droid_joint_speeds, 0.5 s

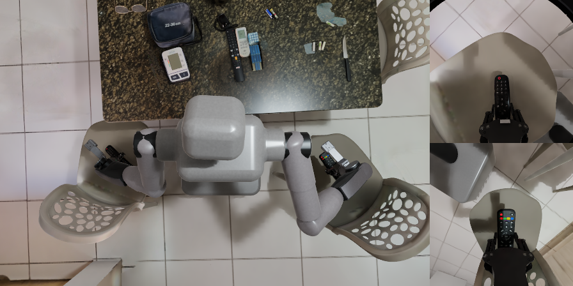R joints -66 17 47 -90 -28 -2 58, -96 -534 -137, 0 1 -100, 58 -82 -1, 48. L joints 32 7 -55 -60 -3 39 -29, -76 532 -283, 8 8 -99, 75 -66 1, 44. Camera -3 -1 1400, 1 2 -100, 1 -100 -2

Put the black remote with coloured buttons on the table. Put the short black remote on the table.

[-0.36, -0.11, 0.32, -0.61, 0.19, 0.09, 0.31, 0.96, 0.63, -0.12, 0.10, -1.02, 0.05, 0.27, -0.36, 1.00]
